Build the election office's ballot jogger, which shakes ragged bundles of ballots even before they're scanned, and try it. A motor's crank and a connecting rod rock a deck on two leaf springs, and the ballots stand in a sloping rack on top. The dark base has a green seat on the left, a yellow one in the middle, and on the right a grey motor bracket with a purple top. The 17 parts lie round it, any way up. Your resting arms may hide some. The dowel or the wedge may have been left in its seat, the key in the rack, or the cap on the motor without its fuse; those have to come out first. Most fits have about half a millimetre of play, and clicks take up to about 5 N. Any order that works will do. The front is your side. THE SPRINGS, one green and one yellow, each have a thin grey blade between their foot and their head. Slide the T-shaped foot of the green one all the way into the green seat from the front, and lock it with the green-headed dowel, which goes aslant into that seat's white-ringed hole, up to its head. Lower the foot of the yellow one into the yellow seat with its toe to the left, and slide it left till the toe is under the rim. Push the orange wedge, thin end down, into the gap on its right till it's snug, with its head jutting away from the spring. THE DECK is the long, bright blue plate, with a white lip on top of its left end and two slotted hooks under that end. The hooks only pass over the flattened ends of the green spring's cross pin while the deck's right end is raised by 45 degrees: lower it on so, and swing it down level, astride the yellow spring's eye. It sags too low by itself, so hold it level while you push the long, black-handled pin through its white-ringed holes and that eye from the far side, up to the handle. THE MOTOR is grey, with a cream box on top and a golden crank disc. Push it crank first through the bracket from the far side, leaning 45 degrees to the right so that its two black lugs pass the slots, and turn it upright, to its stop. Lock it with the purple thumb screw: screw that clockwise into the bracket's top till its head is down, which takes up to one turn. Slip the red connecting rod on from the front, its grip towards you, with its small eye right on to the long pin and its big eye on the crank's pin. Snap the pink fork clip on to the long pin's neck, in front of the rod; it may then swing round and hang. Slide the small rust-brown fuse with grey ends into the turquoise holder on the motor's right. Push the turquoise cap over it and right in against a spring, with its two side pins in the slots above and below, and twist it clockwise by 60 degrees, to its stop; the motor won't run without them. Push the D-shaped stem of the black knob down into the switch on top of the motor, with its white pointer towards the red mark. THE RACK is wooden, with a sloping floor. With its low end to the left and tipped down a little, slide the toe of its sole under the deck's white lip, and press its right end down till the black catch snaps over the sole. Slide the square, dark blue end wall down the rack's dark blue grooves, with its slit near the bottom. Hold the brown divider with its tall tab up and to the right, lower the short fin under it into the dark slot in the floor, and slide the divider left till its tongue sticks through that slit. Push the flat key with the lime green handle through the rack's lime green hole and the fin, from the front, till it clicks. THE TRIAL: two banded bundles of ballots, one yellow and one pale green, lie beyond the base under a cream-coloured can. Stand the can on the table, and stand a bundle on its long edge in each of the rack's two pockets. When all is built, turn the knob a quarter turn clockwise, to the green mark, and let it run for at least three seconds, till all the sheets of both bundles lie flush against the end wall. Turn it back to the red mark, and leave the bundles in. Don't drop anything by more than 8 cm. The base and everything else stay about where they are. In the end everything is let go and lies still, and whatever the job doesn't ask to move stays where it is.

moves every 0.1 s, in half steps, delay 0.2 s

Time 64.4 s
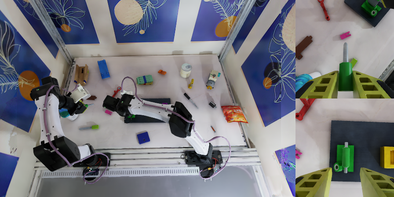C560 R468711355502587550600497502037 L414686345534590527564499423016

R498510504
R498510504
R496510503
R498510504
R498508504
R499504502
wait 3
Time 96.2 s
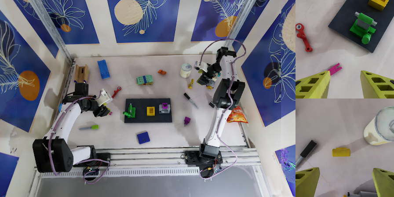C560 R576712409453586518529495596071 L438704354549581532555500416041

R487526494494496499500 L495482506513488477500
R486528493493496501500 L499484506512490479500
R487528494491496500500 L504486506510494483500
R487528494491496500500 L502490505510494485500
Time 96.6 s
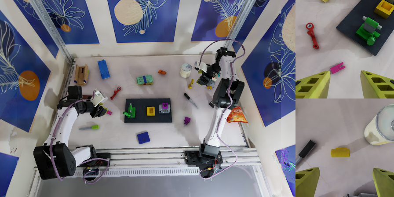C560 R575713409453586518529496596071 L434703354551576540562500422041

R487528494493496501500 L498492504508494488500
R487526494494496499500 L495494502508494488500
R490526493494496499500 L501494503507496490500
R492524494494498499500 L507494503507500490500
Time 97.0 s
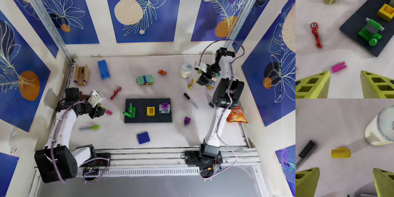C560 R575713409453586517528496596071 L432702354551574544566500424041

R496522494494498499500 L512494503507502490500
R500516496 L511494505507502490500
R501506498 L511494505506502492500
L511494505506502492500
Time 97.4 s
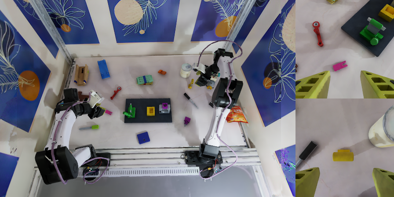C560 R574716409452587514527499596071 L432702354551573545567499426041

L509494504505500494500
L507494503504500495500
L505496503
hold
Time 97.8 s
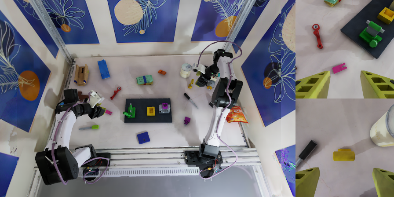C560 R574717408453587514527500596071 L432702354553571547567499425041

hold
hold
hold
R498500504
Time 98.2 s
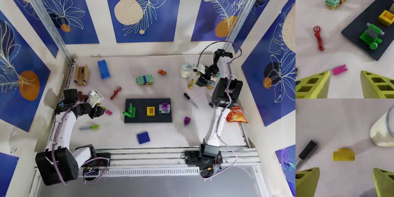C560 R574717408453587514527500596071 L433701355554570548567499426041

R497504505
R493510506
R488516507
R484526506
R483528507
R484530506
R488526507
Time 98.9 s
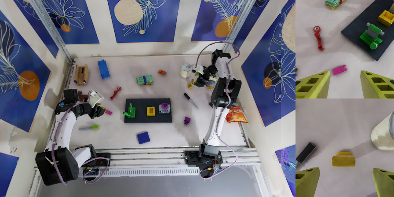C560 R571719409452587513525499597071 L433701355554570548567499426041

R492520507500506500500
R494514508502506501500
R497510507499506502500
R496508505499506502500
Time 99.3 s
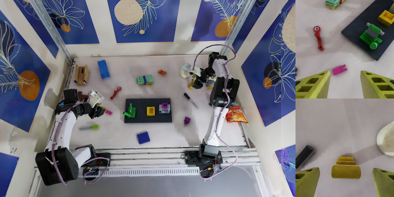C560 R569723409452587513524499597071 L433701355554570548567499426041

R494506504499506502500
R492510503497506501500
R493506501496506503500
R495504502496506503500
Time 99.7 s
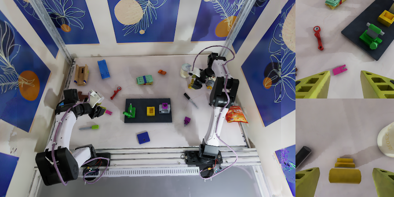C560 R568725409452587513524499597071 L433701355554570548567499426041

R497502501496506503500
R500502500496506503500
R498502499496506503500
R498502499496506503500
R498502499496506503500
R500500500497506501500
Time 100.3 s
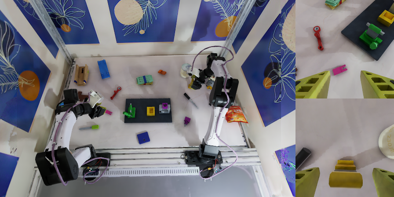C560 R568726409452587513524499597071 L433701355554570548567499426041

hold
hold
hold
hold
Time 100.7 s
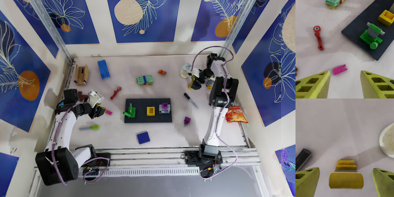C560 R568726409452587513526500597071 L433701355553570548567500426041

hold
R500498500500498500460
R500498500500498500460
R500498500500498500460
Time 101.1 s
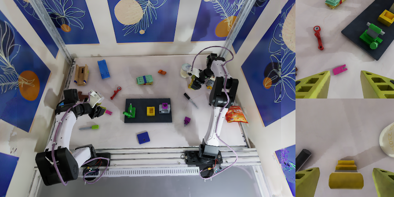C560 R568726409452587513527500596062 L433701355553570548567500426041

R500498500500498500464
R500498500500498500465
R500498500500498500465
hold
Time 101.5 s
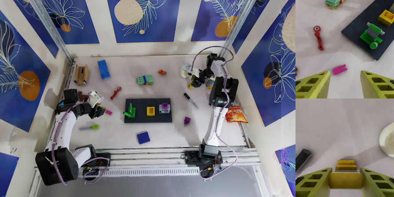C560 R568726409452587513527500596035 L433701355553570548567500426041

hold
hold
hold
hold
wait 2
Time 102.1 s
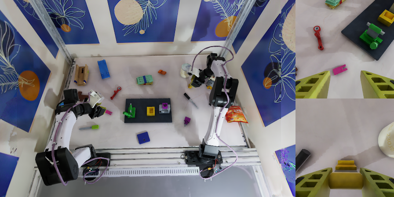C560 R568726409452587513527500596035 L433701355553570548567500426041

hold
hold
hold
hold
